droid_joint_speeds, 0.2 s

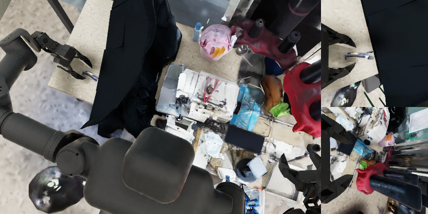R joints 35 -26 -77 -151 -29 70 70, 269 -432 203, 75 34 -57, 41 -91 -1, 94. L joints 66 94 37 -77 36 -35 -73, 320 433 26, -8 -62 -78, -99 14 -1, 49. Camera 57 -9 1228, 19 7 -98, 35 -94 0

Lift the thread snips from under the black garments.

[0.00, 0.00, 0.00, 0.00, 0.00, 0.00, 0.00, 0.00, 0.08, 0.07, -0.04, 0.04, 0.01, -0.06, 0.11, 0.49]
